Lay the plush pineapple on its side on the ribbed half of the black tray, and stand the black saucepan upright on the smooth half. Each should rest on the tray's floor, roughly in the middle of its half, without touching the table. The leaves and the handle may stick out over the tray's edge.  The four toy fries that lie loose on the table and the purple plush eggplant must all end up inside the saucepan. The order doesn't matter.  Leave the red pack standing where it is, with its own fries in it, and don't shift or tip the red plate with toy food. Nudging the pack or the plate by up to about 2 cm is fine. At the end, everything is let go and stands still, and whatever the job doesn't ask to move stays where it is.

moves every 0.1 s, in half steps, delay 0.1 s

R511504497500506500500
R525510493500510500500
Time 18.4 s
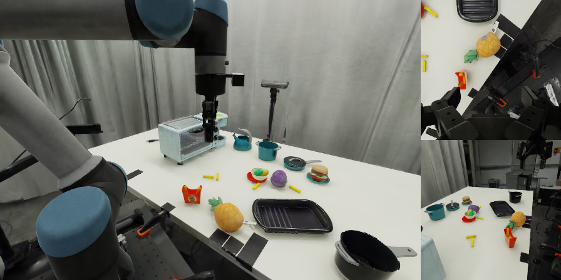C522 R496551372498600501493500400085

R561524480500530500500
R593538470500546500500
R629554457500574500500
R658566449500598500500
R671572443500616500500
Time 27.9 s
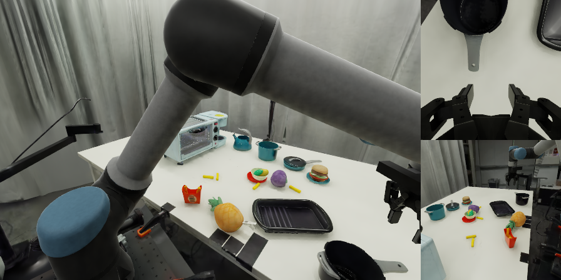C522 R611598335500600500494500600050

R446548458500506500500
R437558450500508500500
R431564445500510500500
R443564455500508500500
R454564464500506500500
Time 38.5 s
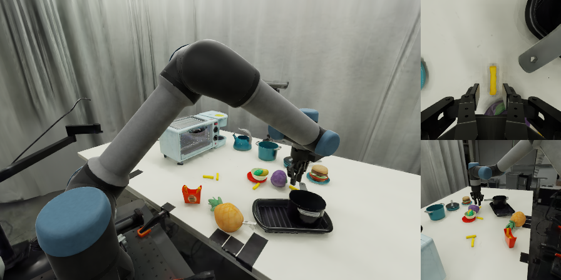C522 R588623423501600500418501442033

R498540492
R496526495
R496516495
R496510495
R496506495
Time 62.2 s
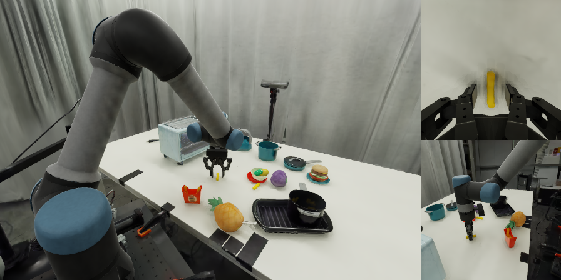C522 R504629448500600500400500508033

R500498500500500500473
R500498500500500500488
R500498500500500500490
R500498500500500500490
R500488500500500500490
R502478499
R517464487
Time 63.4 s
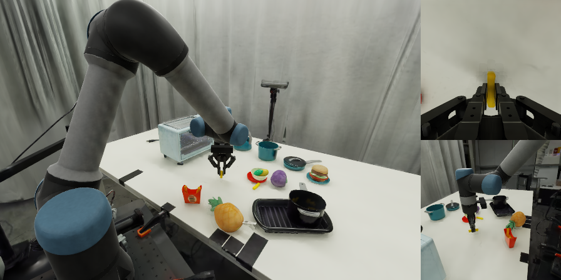C522 R510622442499600499400499506010

R638424367501488504490
R640426362502486506490
R644426361502486506490
R646426360502486506490
R648428360502486506490
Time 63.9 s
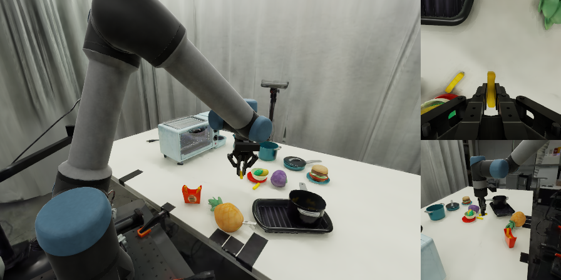C522 R530612423496600499400496500010

R650430359500486506490
R651434357499486504490
R651436357499486504490
R651446357499486504490
R651456355499486504490
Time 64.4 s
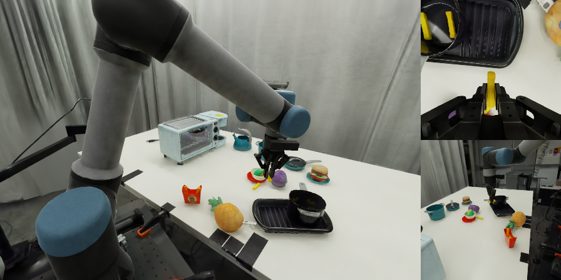C522 R552601402493600499400493493010

R640482366499488504490
R629504378499488504490
R596544409499490504490
R568578436499492504490
R540604461501494502490
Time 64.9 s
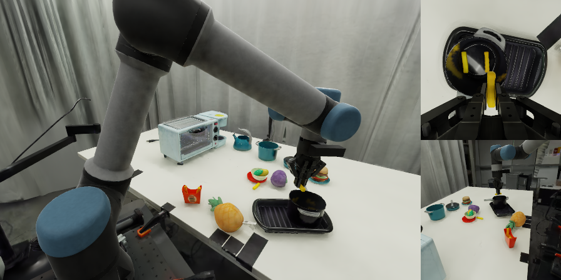C522 R572599383491600498401491487010

R525622478501494502490
R511614488
R502604493
R499582496
R498564499
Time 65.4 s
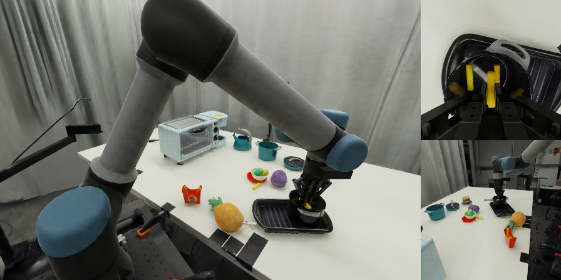C522 R576615380490599498402490484010

R498544499
R498528499
R498518501
R498512501
R498508501
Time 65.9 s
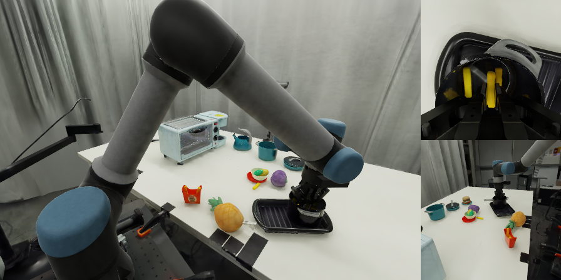C522 R575620379490599498402490484010

R500508500
R500506500
R500504500
hold
hold
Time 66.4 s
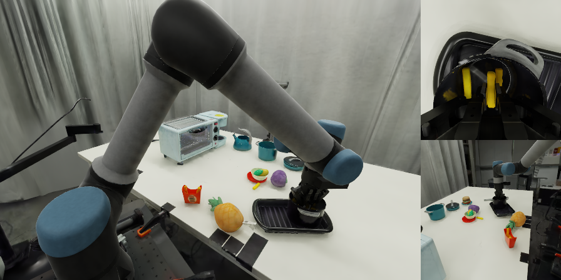C522 R575621379490599498402490484010

hold
hold
R500498500500500500514
R500498500500500500511
R500498500500500500511
R500498500500500500511
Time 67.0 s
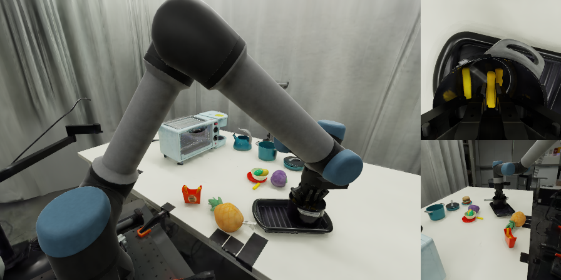C522 R575622379490599498402490484013

R502484499500500500505
R502472501
R503436503499480498500
R502402506499460498500
R491378519501428496500
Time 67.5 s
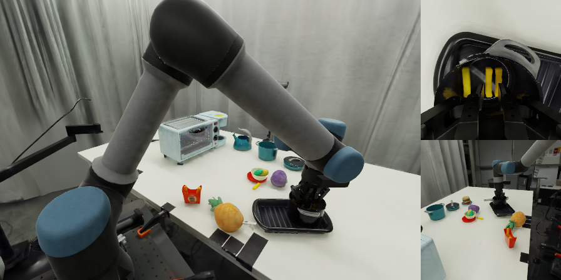C522 R575619379489599498402489482021

R481362533503402495500
R464376555502382493500
R451396573504370493500
R440430587505364494500
R432460595505360494500
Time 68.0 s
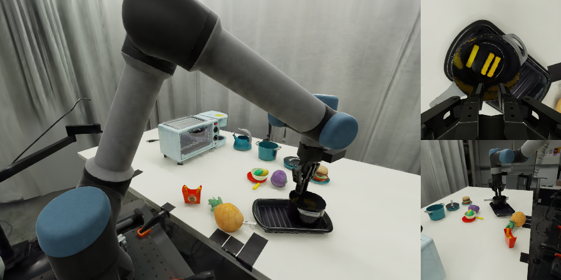C522 R572602385493600495423492437021

R429488598505360496500
R427506599507358496500
R427520599508358498500
R425530600508358498500
R423538604508360500500
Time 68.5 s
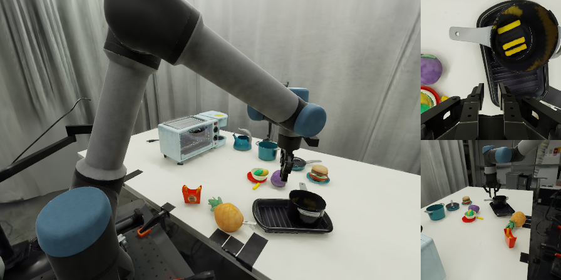C522 R561601399498600495484495401021

R421544607506360500500
R419548608506368500500
R419554608504376501500
R430554594504402501500
R440550578502422501500
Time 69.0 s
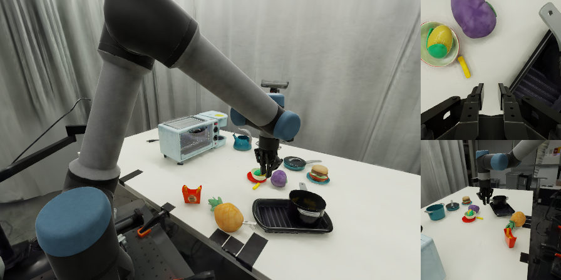C522 R550607415500600499552499415021

R456544557502450501500
R470536538501470502500
R482526524501484502500
R489518514500492500500
R494510508
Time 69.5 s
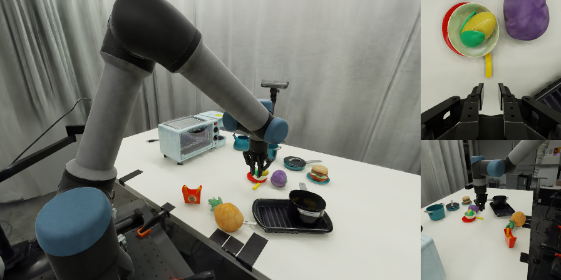C522 R544613423500600500573500431021

R497506505
R497504503
R499504502
hold
hold
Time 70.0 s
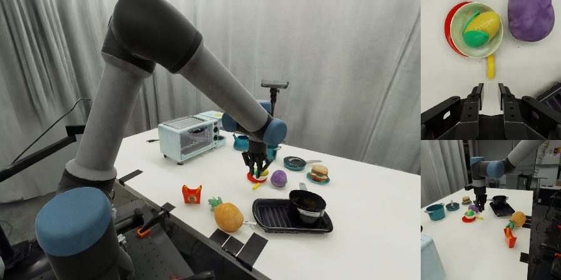C522 R543614424500600500573500432021

hold
hold
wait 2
R505510503500500500519
R509522508500500500519
R514550512500500500519
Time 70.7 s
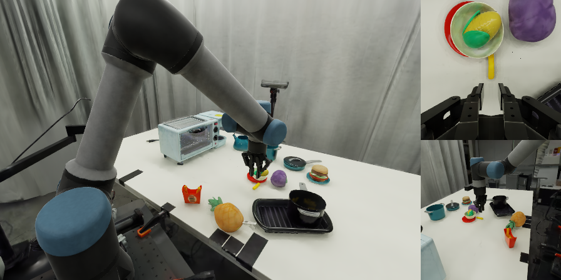C522 R543614424500600500574500432021

R518572520500500500519
R517578516500500500506
R514578512
R509564508
R506550507
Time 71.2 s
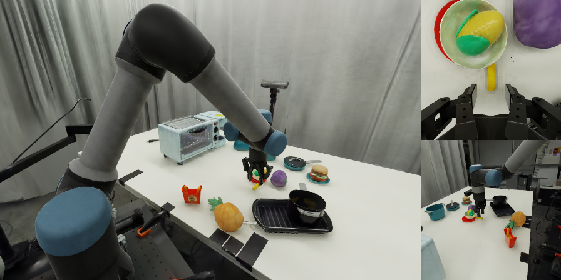C522 R545624426500600499574500432040

R503532503
R502520501
R502510501
R501504502
hold
